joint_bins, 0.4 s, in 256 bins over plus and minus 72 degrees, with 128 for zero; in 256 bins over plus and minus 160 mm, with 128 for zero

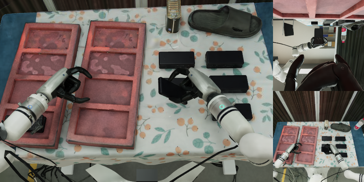R joints 24 -94 22 -102 -54 46 -13, 372 -70 119, -1 98 -21, 100 1 0, 54, tips -37 87 124, -51 132 138, -41 82 79, -53 83 61, -69 81 50. L joints 5 -97 -54 -93 -30 -7 114, 369 183 137, 1 -99 -13, 100 1 0, 68, tips 36 84 124, 57 139 138, 53 77 89, 60 78 64, 75 77 52. Camera 1 -3 890, 43 5 -90, 2 -100 -4

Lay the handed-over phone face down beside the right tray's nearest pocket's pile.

143 116 118 119 159 166 76 92 128 128 128 128 128 128 128 128 128 128 128 128 128 128 128 141 146 123 121 138 133 139 185 128 128 128 128 128 128 128 128 128 128 128 128 128 128 128
